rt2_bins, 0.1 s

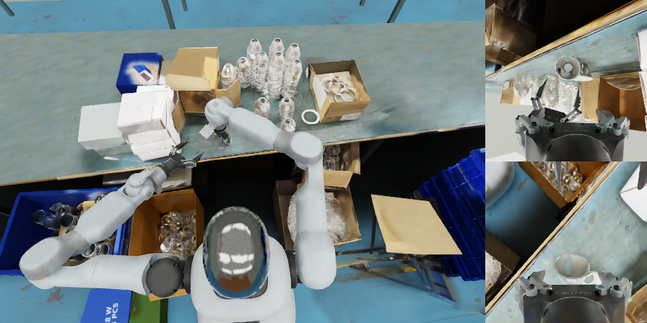R 603 87 80, 20 9 -98, 67 72 20, 93. L 522 185 151, 72 -64 -27, 66 75 -5, 93. Camera -48 -19 1166, 44 0 -90, -4 -100 -2

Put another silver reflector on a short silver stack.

0 129 129 125 128 128 128 18 128 128 128 128 128 128 19
